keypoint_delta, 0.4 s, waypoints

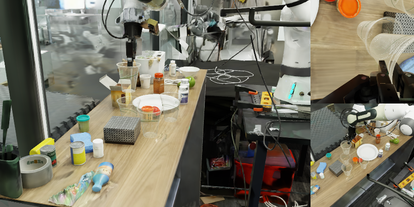R -99 301 1252, -6 92 -38, -6 -39 -92, 6. Camera 533, 0 35 94, 100 0 0

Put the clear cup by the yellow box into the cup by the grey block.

R493501480509504507508501498
